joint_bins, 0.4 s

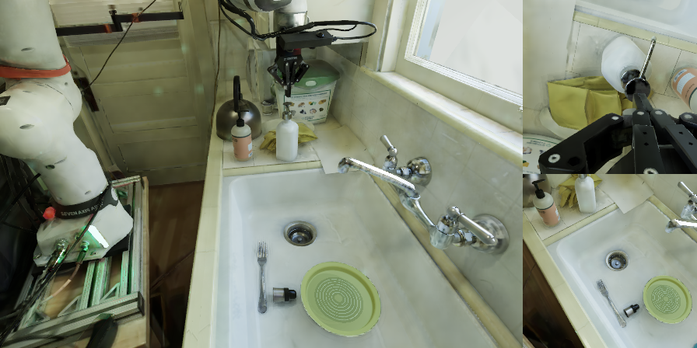R joints -2 10 16 -109 -1 120 -77, 587 140 232, 0 3 -100, -100 0 0, 0. Camera 245 -604 509, 25 77 -58, 94 -34 -5

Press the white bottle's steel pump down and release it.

127 129 129 128 127 128 130 0
